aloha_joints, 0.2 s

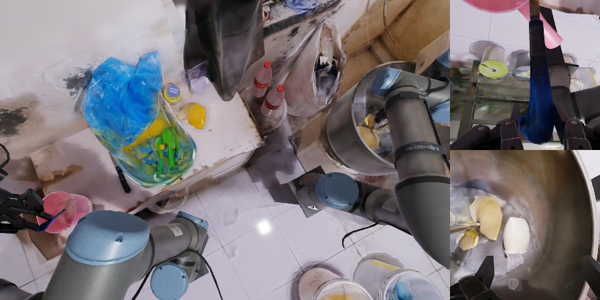R joints -134 -80 -125 -75 85 140, 133 -647 366, -18 6 -98, 8 100 5, 88. L joints -46 -101 -81 -127 106 20, 323 527 529, -63 -23 -74, 31 -95 3, 36. Camera 152 34 1224, 17 -9 -98, -46 -89 0
[-0.811, -1.765, -1.420, -2.213, 1.844, 0.344, 0.41, -2.347, -1.389, -2.185, -1.309, 1.490, 2.442, 1.00]

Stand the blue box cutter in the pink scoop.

[-0.777, -1.896, -1.250, -2.348, 1.894, 0.307, 0.00, -2.348, -1.368, -2.161, -1.350, 1.497, 2.446, 1.00]
